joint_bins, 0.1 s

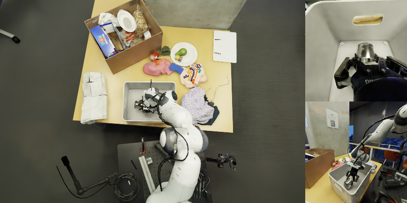R joints -18 59 22 -100 46 145 46, 611 151 54, 3 69 -72, 100 -5 0, 65. Camera 276 76 1428, 25 -2 -97, -6 -100 0

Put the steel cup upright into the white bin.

128 128 128 128 128 128 128 71
